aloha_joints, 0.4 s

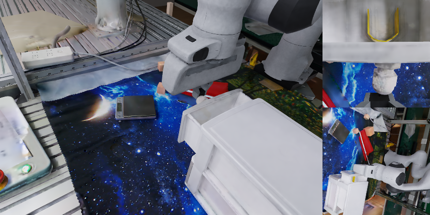R joints 1 17 5 -129 -4 145 -35, 540 55 171, 0 -2 -100, 100 -1 0, 0. Camera 841 307 453, -45 -60 -66, -83 56 6
[0.018, 0.288, 0.084, -2.245, -0.068, 2.531, -0.617, 0.00]

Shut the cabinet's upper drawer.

[0.077, 0.337, 0.108, -2.193, -0.060, 2.526, -0.539, 0.00]
